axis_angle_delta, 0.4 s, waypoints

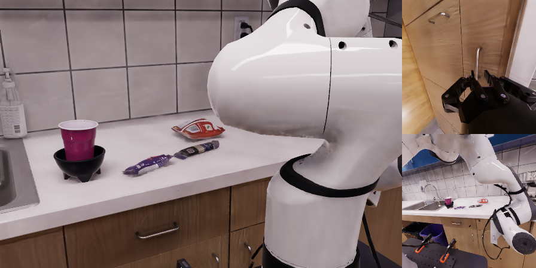R 457 -428 82, 84 2 -54, 54 1 84, 35. Camera -309 310 568, 85 -44 -29, -46 -89 0

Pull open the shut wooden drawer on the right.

position: 1.6 -0.3 -2.0; rotation: 0.42 0.89 -0.17 0.7; gripper: 3.6
